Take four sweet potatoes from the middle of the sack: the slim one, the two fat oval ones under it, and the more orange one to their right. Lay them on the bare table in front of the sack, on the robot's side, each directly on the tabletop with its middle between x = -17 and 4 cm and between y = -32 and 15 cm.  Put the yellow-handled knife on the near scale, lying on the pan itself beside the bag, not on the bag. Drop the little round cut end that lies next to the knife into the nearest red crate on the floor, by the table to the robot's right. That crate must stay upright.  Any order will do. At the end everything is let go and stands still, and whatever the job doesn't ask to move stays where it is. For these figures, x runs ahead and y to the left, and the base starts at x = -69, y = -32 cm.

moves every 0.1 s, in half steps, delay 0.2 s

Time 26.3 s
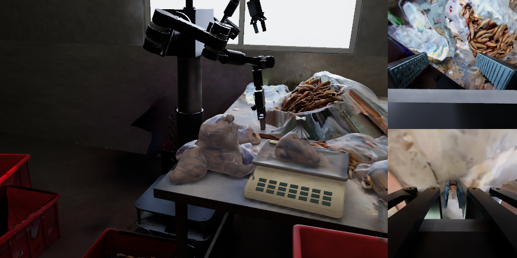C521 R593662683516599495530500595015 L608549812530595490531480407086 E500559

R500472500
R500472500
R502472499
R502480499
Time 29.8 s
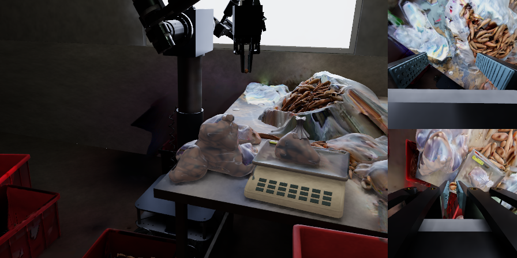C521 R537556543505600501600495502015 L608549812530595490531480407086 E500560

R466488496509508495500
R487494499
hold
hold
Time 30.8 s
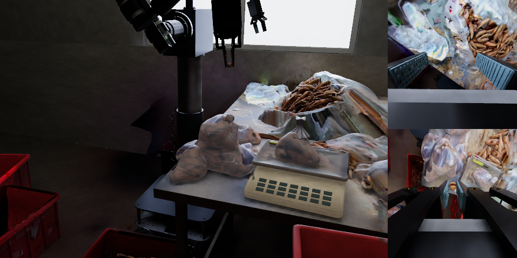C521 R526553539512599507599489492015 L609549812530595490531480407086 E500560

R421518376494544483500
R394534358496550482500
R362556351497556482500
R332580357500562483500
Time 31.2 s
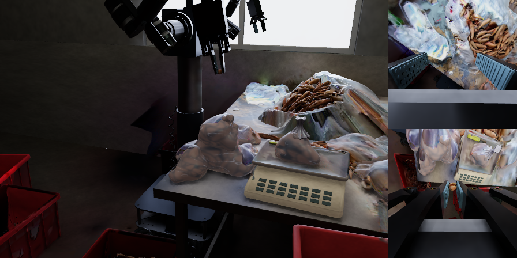C521 R511557513524597498590477463015 L608549813530595490531480407086 E500560

R307614375503564486500
R292652404508564488500
R286688441514564491500
R294720485518560496500
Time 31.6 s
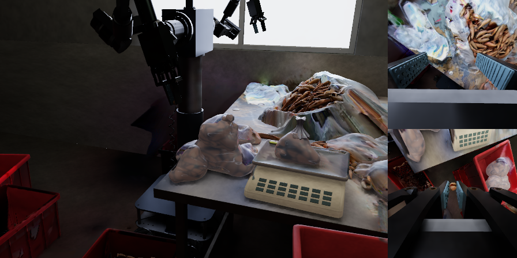C521 R471581486530594486561470426015 L608549813530595490531480407086 E500560

R312746534523554500500
R341760576528548500500
R374764615531540503500
R412750642531532503500
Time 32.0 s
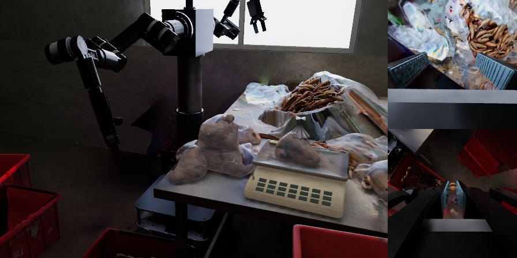C521 R430632491525596490525483405015 L608549812530595490531480407086 E500560

R445730660531524503500
R475702666531516503500
R499668654527512503500
R508630634522508502500
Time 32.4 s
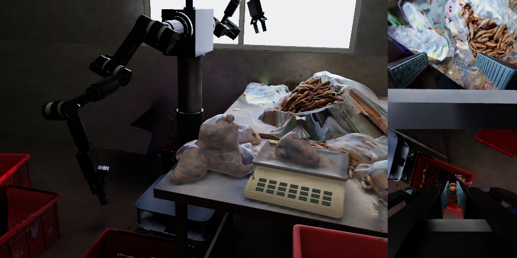C521 R416681523522597508506507400015 L609549812530595490530480407086 E500560

R512590600515504501500
R509552558508502499500
R504518522
R500502504
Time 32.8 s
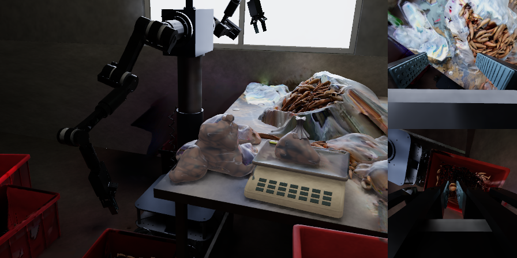C521 R418702546522596519501519402015 L609549812530595490530480407086 E500560

hold
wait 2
R501502497501498502536
R501502497501498502536
R502490499500500500540
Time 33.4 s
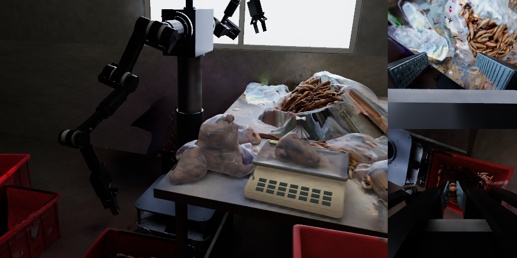C521 R418702546521596519502519402022 L609549812530595490530480407086 E500560

R500480500500500500529
R498488501500500500519
R499498503500500500510
R501500502
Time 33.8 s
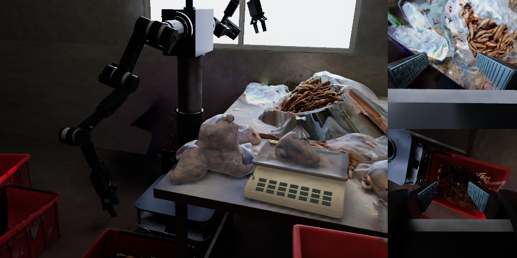C521 R418699545521596519503518402067 L609549812530595490530480407086 E500560

hold
hold
hold
hold
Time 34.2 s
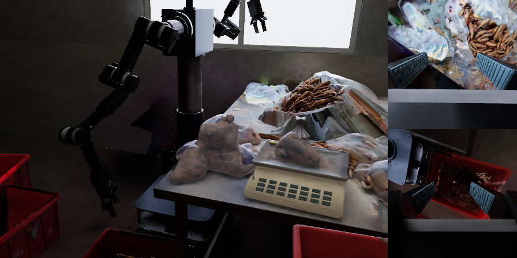C521 R418699545521596519503518402068 L609549812530595490531480407086 E500560

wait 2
L504500499498498501500
L515498490496492501500
L533498479493486505500
L548498469489480506500
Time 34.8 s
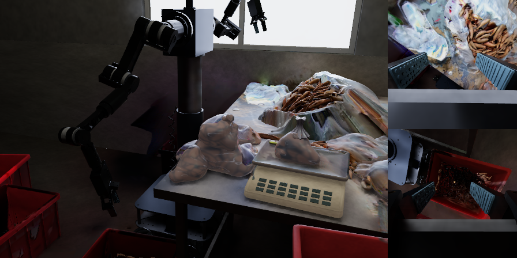C521 R418699545521596519503519402068 L610549811530595489533479408086 E500560

L562502460488474509500
L575508448487468511500
L584516439483462513500
L592528427483460513500
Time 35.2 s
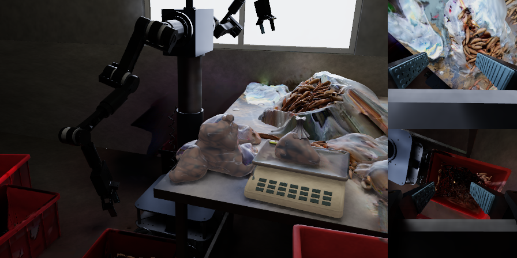C521 R418699545521596519503519402068 L623549803526595486553473420086 E500560

L598540420482456515500
L599554412483454517500
L597572406485452516500
L593586401485452516500
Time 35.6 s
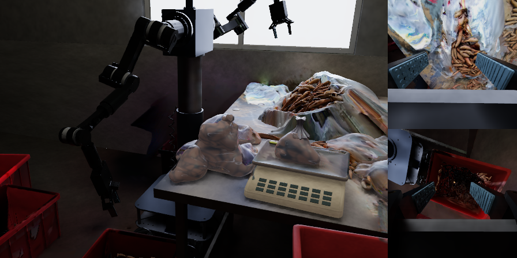C521 R419699545521596519503519402068 L644557786521596481580471448086 E500560

L585596402485454516500
L571606405487454518500
L560610409489454517500
L548612418490458514500
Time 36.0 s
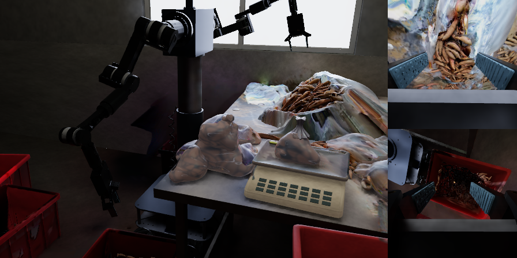C521 R419699545521596519503519402068 L664577766517596477597479485086 E500560

L535606427492464512500
L524596440493470511500
L516578451495476510500
L510560464496482508500
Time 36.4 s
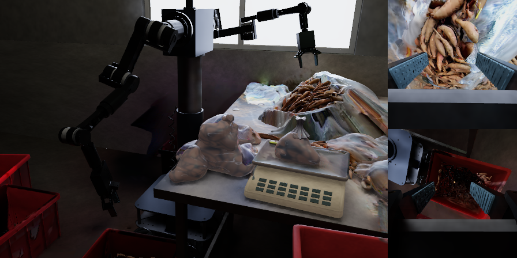C521 R418699545521596519503519402068 L672599750515596476598489515086 E500559

L505534479499490503500
L501512491
hold
hold
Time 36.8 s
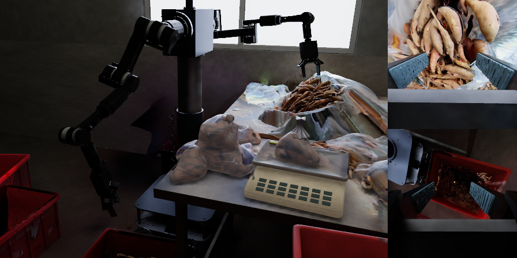C521 R418699545521596519503519402068 L674607745514596476597492524086 E500559

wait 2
L496512501500498500495
L493524503498498501495
L491528505498500501492
L491526505500500500492
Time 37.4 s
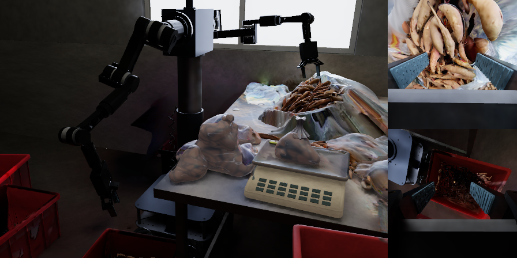C521 R418699545521596519503519402068 L673609744514596475597492525081 E500559

L494514502501500502492
L501516497501500502492
L502524493500500500492
L500518496500500500492
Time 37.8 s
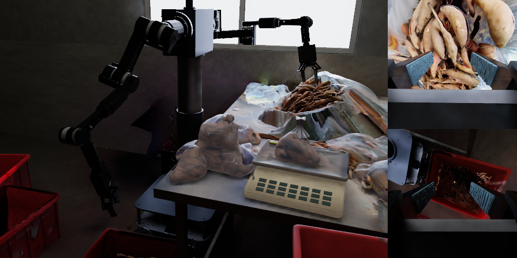C521 R418699545521596519503519402068 L673614746514596475596493526069 E500559

L501514497500500500492
L503516497500500500492
L503514497500500500492
L500512496500500500492
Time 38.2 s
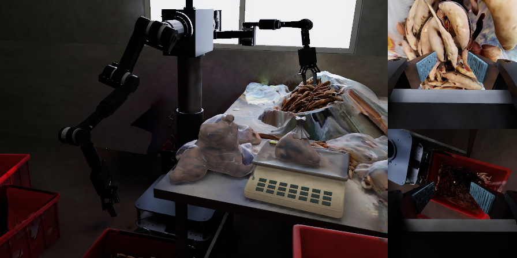C521 R418699545521596519503519402068 L673617745514596475596493526057 E500559

L501508497500500500492
L502506499500500500492
L500504500500500500492
L500502500502502499492
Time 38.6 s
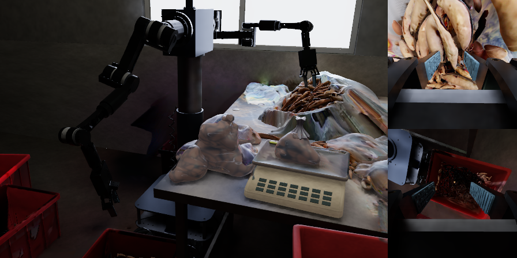C521 R418699545521596519503519402068 L673619744514596475596493526043 E500559

L500502500502500499492
L501502502500500500492
L503502503500502500492
L507502506501502497492
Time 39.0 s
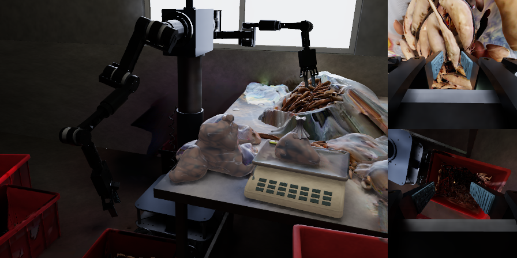C521 R419699545521596519503519402068 L672619743513596475596494526032 E500559

L501500504501500497492
L504502505502500499492
L507502506501500497492
L501500502499500498495
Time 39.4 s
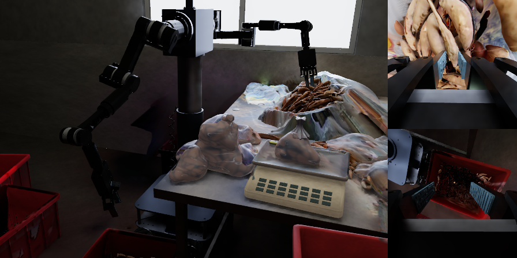C521 R419699545521596519503519402068 L672619744513596475596493526023 E500559

L501500502500500500495
L500488504500500500506
L498478507
L498482507
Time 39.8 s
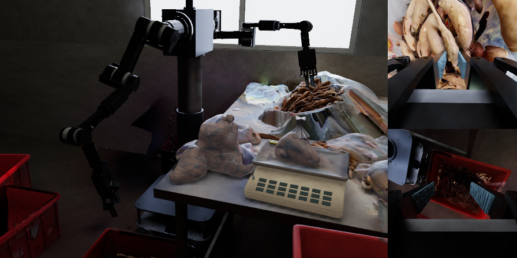C521 R419699545521596519503519402068 L672618744514596475596493526023 E500559

L499480503
L500474500
L501472497
L501472497
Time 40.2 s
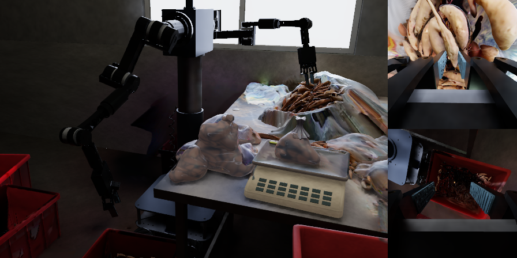C521 R419699545521596519503519402068 L672613745514596475596492526023 E500559

L501476497
L501476497
L501474497
L501472497
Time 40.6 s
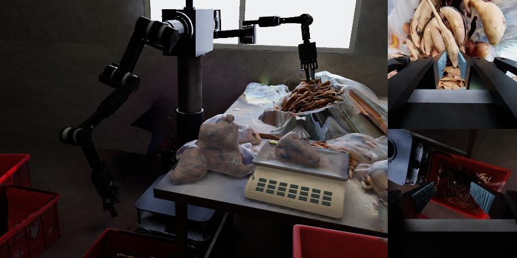C521 R419699545521596519503519402068 L673608745514596475596493526023 E500559

L501472497
L501476497
L500488500
hold
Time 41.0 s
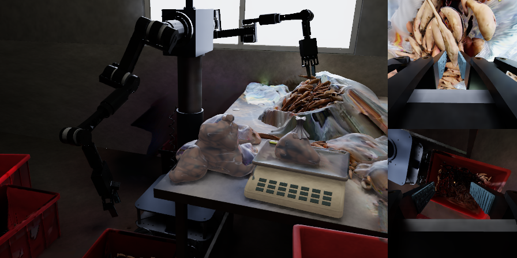C521 R419699545521596519503519402068 L673602745514596475596493526023 E500559

hold
hold
L494504496503500501500
L478512487503498503500
L456524474504496505500
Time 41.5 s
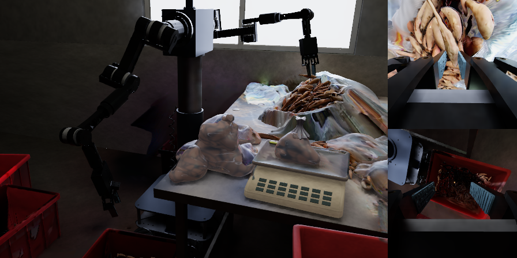C521 R419699545521596519503519402068 L672602745514596476596493526023 E500559

L434538467507496508500
L414546459508496510500
L398550455510494511500
L383556456512492510500
